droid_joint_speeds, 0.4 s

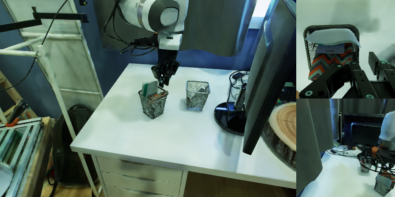R joints 10 30 14 -111 -5 138 94, 558 257 135, -6 3 -100, 92 39 -4, 24. Camera 334 -312 485, 22 79 -57, 96 -27 -2

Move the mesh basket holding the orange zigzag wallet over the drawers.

[0.01, -0.19, -0.02, 0.09, 0.09, -0.28, -0.06, 0.73]
